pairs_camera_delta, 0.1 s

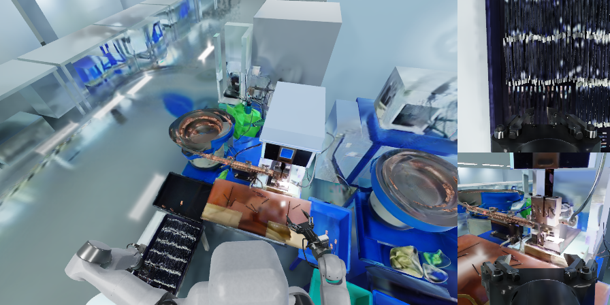R 342 314 1064, -26 -51 82, 96 -24 15, 88. L -500 736 1258, 3 67 74, 95 21 -23, 21. Camera 1453, -3 -66 -75

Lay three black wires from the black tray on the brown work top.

L: position x=+0 y=+0 z=+1 rotation rx=+0.1 ry=+0.0 rz=+0.0 grip=-16
